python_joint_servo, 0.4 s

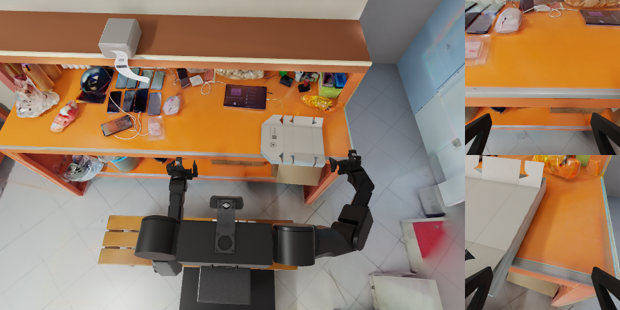R joints -18 45 -7 -48 -30 45 15, 490 -554 79, 86 20 -47, 22 -97 0, 99. L joints -5 -5 2 105 6 0 -33, 438 233 83, 92 0 -39, 1 -100 1, 99. Camera -123 -22 1266, 46 1 -89, 3 -100 0
right.servo_j([-0.307, 0.788, -0.124, -0.844, -0.529, 0.792, 0.258])
right.gripper.move(0.099)
left.servo_j([-0.091, -0.086, 0.032, 1.825, 0.096, 0.008, -0.570])
left.gripper.move(0.099)

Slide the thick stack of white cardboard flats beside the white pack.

right.servo_j([-0.495, 0.802, -0.012, -0.590, -0.410, 0.863, 0.138])
